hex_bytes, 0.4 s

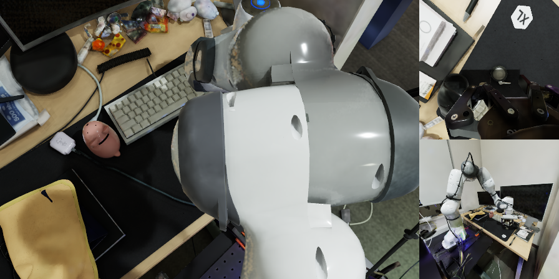R 87 885 457, -1 100 -3, -31 -4 -95, 61. Camera 936, 0 93 36, 100 0 0

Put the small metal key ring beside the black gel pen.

7FD8088077FF7EF7FE4FC
